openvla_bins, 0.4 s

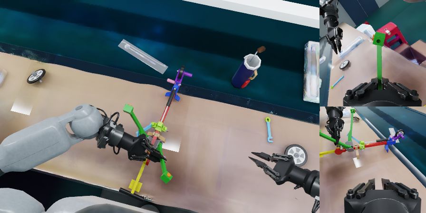R 297 158 878, -65 -26 71, 58 -78 24, 18. L 13 177 911, 82 47 32, -56 78 28, 10. Camera 1060, 0 -29 -96

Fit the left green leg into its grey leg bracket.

128 128 128 128 128 128 50 127 125 132 128 128 128 0
